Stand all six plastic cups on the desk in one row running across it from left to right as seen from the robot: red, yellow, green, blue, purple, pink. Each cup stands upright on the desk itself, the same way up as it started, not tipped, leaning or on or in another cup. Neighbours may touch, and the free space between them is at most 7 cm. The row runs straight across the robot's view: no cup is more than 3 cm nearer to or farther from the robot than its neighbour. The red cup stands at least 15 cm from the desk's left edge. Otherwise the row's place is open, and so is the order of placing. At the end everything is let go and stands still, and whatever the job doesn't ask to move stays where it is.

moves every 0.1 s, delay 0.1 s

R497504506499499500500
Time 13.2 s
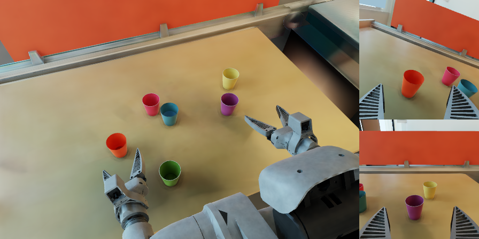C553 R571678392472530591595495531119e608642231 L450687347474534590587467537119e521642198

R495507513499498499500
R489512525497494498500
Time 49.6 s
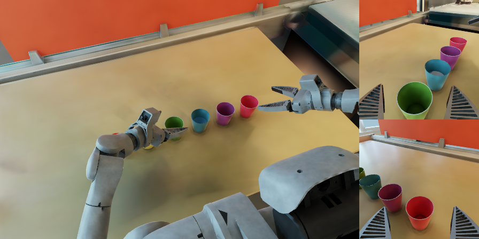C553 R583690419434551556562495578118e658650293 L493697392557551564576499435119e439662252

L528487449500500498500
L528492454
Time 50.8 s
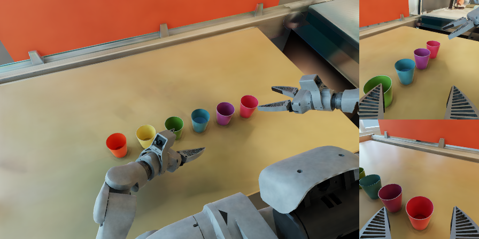C553 R583690419434551556562495578118e658650293 L506689367558550565576497435119e448661229

hold
hold
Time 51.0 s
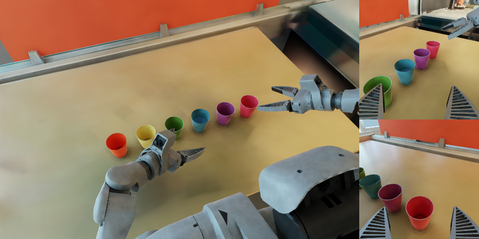C553 R583690419434551556562495578118e658650293 L506689367558550565576497435119e448661229

hold
hold
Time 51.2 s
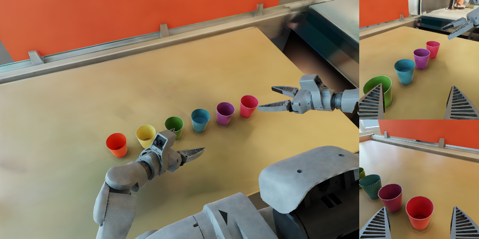C553 R583690419434551556562495578118e658650293 L507689367558550565576497435119e448661229

hold
hold
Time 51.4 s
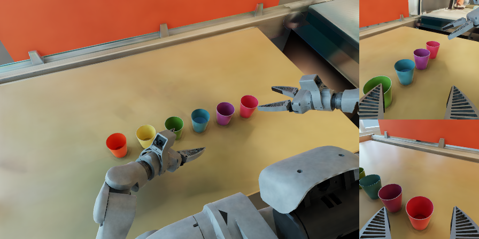C553 R583690419434551556562495578118e658650293 L507689367558550565576497435119e448661229

hold
hold
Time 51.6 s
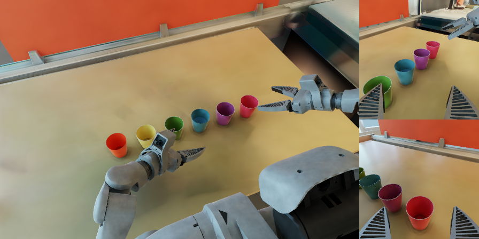C553 R583690419434551556562495578118e658650293 L507689367558550565576497435119e448661229

hold
hold
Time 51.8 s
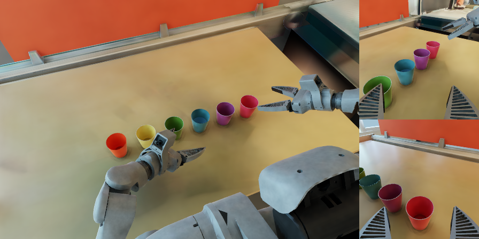C553 R583690419434551556562495578118e658650293 L507689367558550565576497435119e448661229

hold
hold
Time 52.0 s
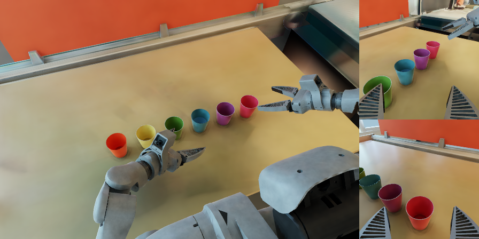C553 R583690419434551556562495578118e658650293 L507689367558550565576497435119e448661229

done
